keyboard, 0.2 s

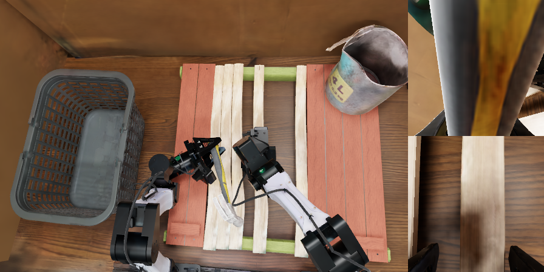R 38 1067 232, 0 88 48, 100 1 -2, 55. L -77 959 232, 90 1 43, 21 86 -47, 38. Camera 1128, -12 96 26, 99 13 0

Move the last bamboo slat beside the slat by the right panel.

R> a1 f3 L> x38
